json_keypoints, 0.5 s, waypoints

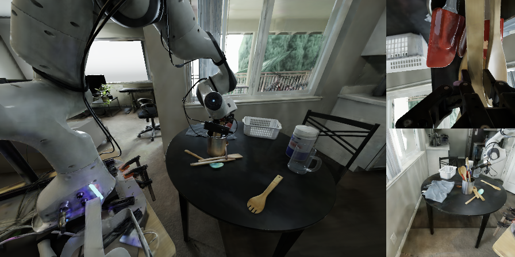R 697 -68 257, 74 37 -57, -38 92 11, 22. Camera 72 -497 579, 59 67 -46, 74 -67 -3
{"arm": {"points": [608.6, -111.6, 325.5, 704.7, -86.8, 255.0, 689.0, -48.4, 259.5]}}

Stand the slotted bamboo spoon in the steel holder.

{"arm": {"points": [589.3, -112.6, 274.7, 681.0, -77.1, 205.1, 673.2, -58.7, 207.2]}}
